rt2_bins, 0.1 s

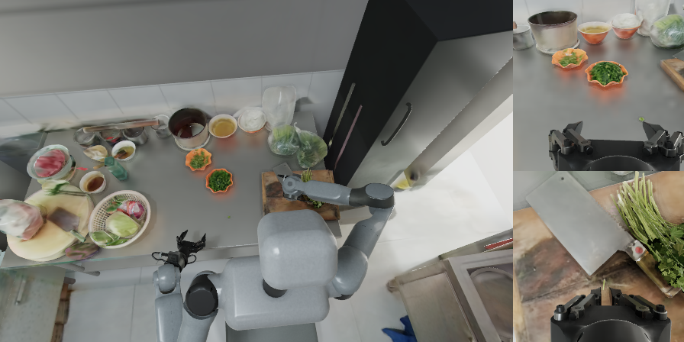R 486 -170 60, 25 -8 -97, -34 -94 -1, 14. L 296 321 191, 78 -23 -57, -28 -96 1, 89. Camera -88 39 1430, 48 -2 -87, -9 -100 -2

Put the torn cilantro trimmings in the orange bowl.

0 129 128 127 128 128 128 213 128 128 128 128 128 128 0
